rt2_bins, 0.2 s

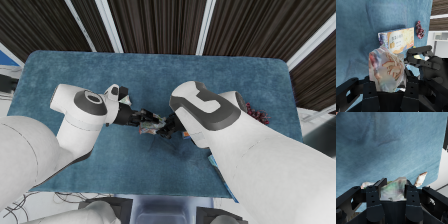R 358 34 161, -5 68 -73, -88 32 36, 29. L 370 74 178, 6 -75 -66, 7 -66 75, 40. Camera 145 -21 868, 37 5 -93, 11 -99 -1

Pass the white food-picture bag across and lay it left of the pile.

0 128 128 128 128 128 128 100 128 128 128 128 128 128 135
